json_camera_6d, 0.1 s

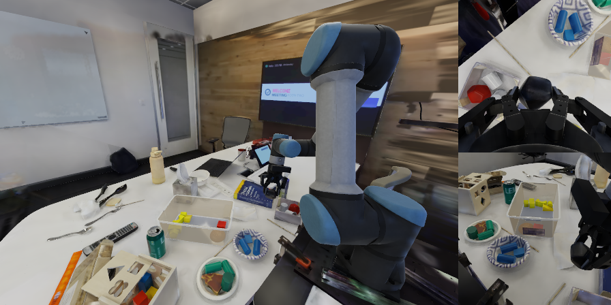R 219 207 874, -13 98 14, -99 -12 -8, 56. Camera 645, 3 -94 -34
{"arm": {"position": [0.219, 0.207, 0.874], "rotation": [0.065, 0.148, -0.987, -0.989, -0.120, -0.083], "gripper": 0.056}}

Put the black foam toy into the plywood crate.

{"arm": {"position": [0.274, 0.209, 0.881], "rotation": [0.092, 0.169, -0.981, -0.977, -0.177, -0.122], "gripper": 0.016}}
